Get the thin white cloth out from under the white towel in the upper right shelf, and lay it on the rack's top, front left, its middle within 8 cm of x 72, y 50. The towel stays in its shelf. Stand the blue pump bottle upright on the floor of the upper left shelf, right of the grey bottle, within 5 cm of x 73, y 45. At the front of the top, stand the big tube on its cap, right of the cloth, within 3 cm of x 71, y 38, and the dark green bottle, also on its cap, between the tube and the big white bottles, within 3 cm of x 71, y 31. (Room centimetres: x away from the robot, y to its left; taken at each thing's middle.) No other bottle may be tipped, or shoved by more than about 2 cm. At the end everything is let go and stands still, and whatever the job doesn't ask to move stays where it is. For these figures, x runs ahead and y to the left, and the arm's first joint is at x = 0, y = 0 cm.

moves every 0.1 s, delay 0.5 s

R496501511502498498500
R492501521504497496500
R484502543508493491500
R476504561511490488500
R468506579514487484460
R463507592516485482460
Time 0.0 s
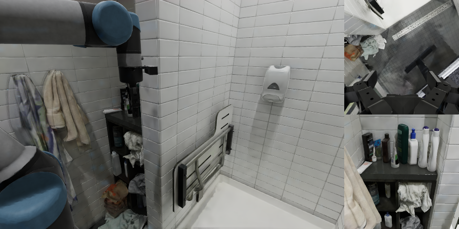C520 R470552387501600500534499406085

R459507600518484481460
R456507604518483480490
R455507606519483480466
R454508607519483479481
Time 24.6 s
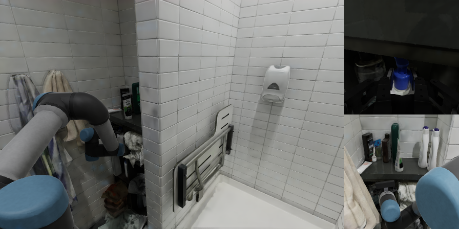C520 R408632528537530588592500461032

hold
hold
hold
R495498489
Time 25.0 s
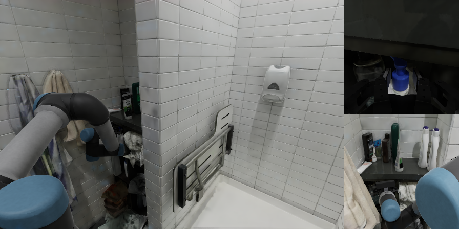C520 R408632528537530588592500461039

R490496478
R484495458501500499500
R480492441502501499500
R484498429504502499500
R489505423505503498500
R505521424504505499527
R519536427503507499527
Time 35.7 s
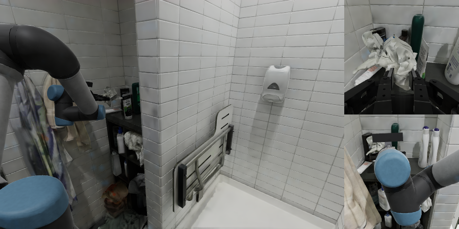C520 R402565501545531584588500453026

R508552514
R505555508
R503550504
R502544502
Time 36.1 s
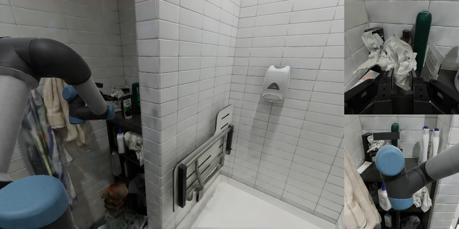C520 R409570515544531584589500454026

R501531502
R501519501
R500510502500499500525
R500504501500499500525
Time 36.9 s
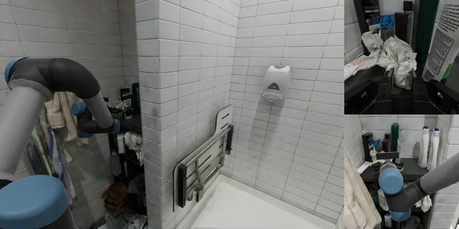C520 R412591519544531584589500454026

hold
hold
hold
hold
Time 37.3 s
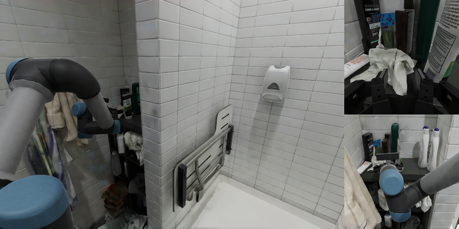C520 R412592520543531585589500455050

hold
hold
R497490497
R495481493
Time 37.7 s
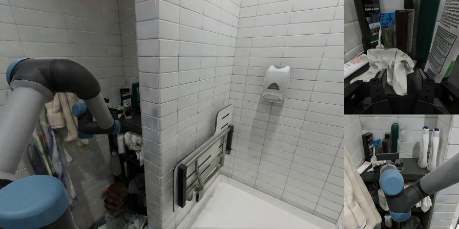C520 R412592520543531585589500455051

R491464489
R489449486500502500500
R492431488499508501500
R496417491499515501500
R502409497498520502500
R508403502498524502500
R520410511499522501509
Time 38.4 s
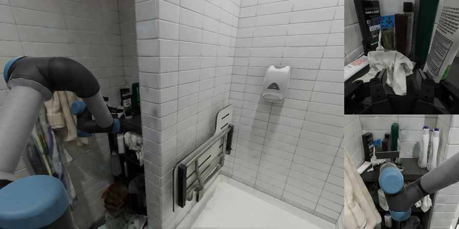C520 R411589519544531584589500454051

R531417518499519501509
R542433526500513500509
R551447532500508500508
R548461530501504500500
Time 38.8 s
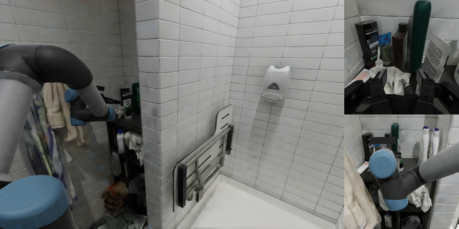C520 R410572517552533579584500445051

R543472527
R530483519
R519490512
R510495507
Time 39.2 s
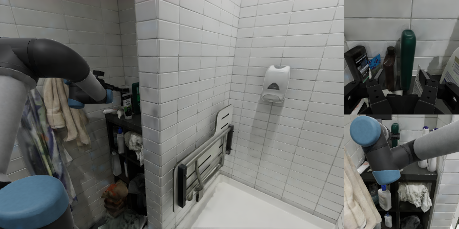C520 R417554521564534569573499432060

R505498504
R502500502
hold
R498501500
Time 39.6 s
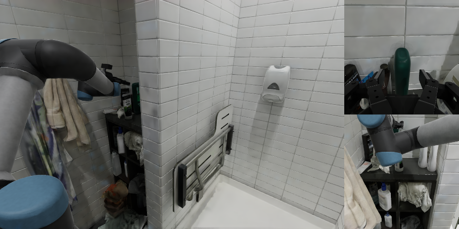C520 R427546528566534567571500430060

R498501499
R498501499
R498501499
R498501499
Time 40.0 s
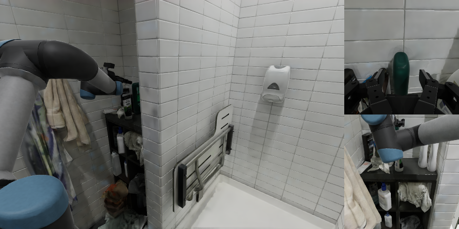C520 R430545529566534567572500430060

R498501499
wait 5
R506503506500501500500
R511507513500502500500
R518511521
R524515527500503500500
R528517529
R531518530
R529517528
R527516526
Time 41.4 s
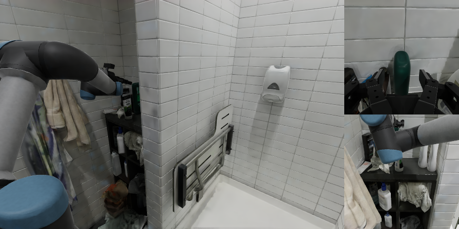C520 R430546530566534567571500430060

R520511519
R514508513
R509505507499500500460
R505503504499500500460
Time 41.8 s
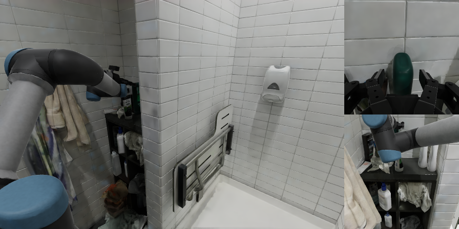C520 R436550537567534566570500428060

R504502502499500500460
R503501502
R502500501500500500460
R502500501500500500460
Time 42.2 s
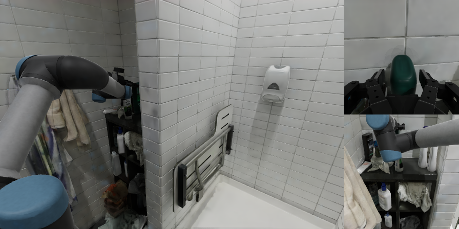C520 R440553541568534566570500428060

R501500500500500500460
R500500500500500500460
hold
hold
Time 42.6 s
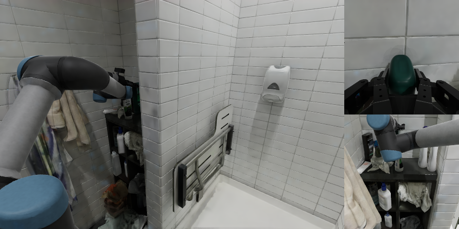C520 R441553542568534565570500428041

R501494498
R502488495
R508487486500501500490
R514487477500502500490
R523488463501504500490
R531489451501505500490
R527490439501503500490
R521491430
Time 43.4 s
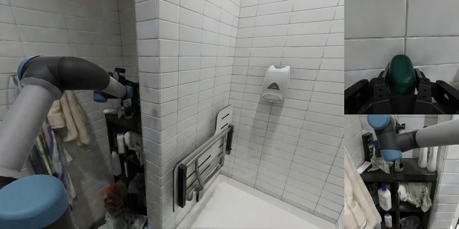C520 R442553542568534565570499428041

R505491427501498500490
R492491426502495500490
R484493435502494500490
R482495444502493500490
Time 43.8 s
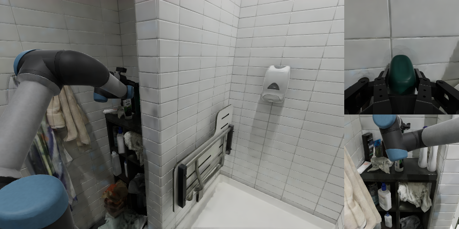C520 R447552535569535563568499427041

R485500459502495500490
R488505472501496500490
R492504483
R495502490
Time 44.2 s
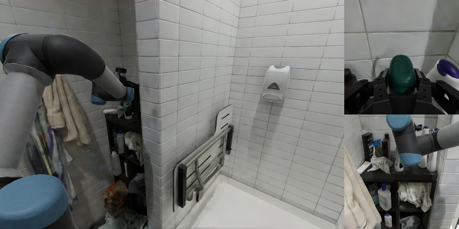C520 R449551518569535564568499427041

R496499494501499500524
R497499496501499500524
R497499497501500500524
R498499498500500500524
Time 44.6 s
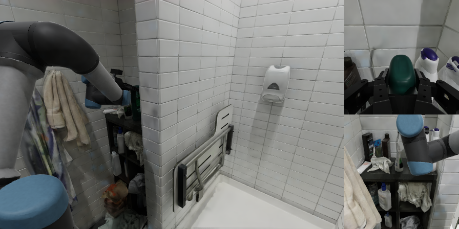C520 R446553508566535567571499430041

R498498498500500500519
R498498499
R498498499
R498497499
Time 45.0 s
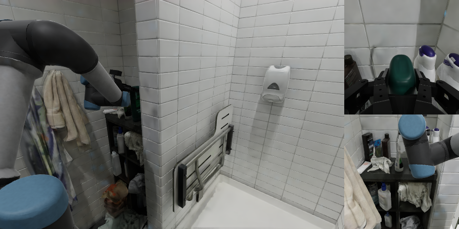C520 R446553506565534567572500431043

R499497499
R500498499
hold
hold
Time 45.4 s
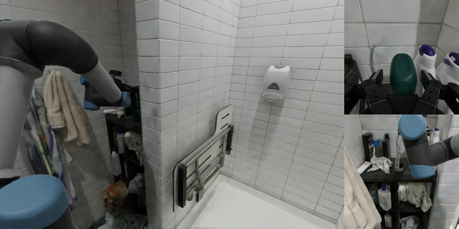C520 R446553506565534567572499431065

hold
hold
R493496493
R486492486
R474485474
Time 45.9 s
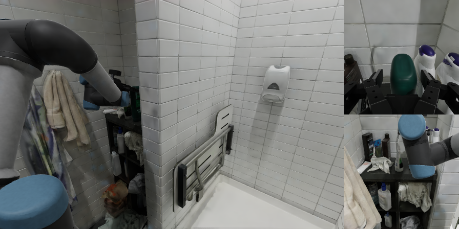C520 R445553506565534568572499431065

R464479464
R457475456
R453471452
R451470450
R451469449
R457473455
R463477462
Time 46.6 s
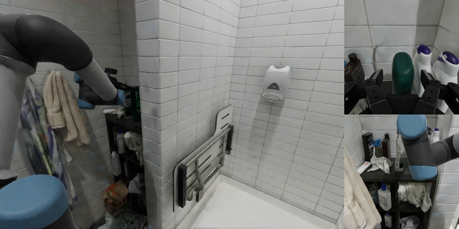C520 R440550500565534568572500431065

R474484473
R484490483
R491495491
R496498496
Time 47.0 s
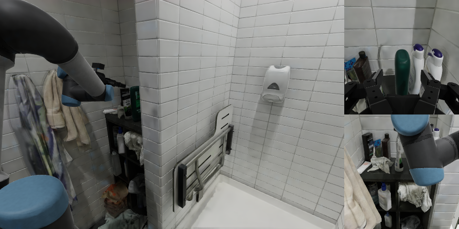C520 R429542489565534568572500431065

R498500498
hold
hold
hold
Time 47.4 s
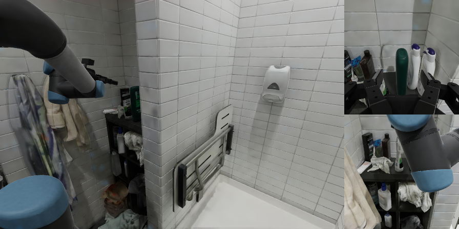C520 R422538481565534568572500431065

hold
hold
hold
hold
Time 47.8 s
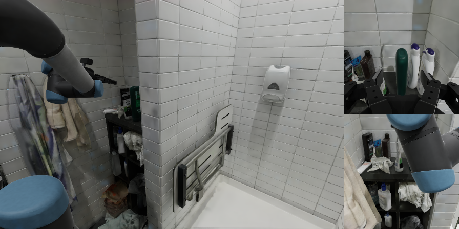C520 R421537480565534568572500431065

hold
hold
hold
hold
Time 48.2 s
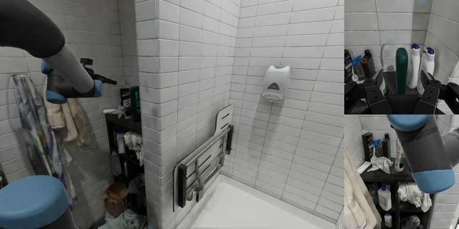C520 R421537480565534568572500431065

hold
hold
hold
hold
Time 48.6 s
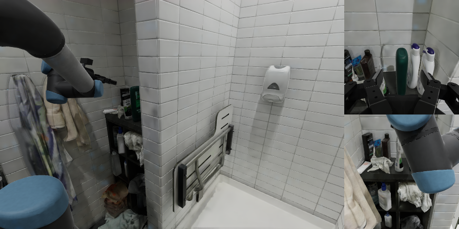C520 R421537480565534568572500431065

done
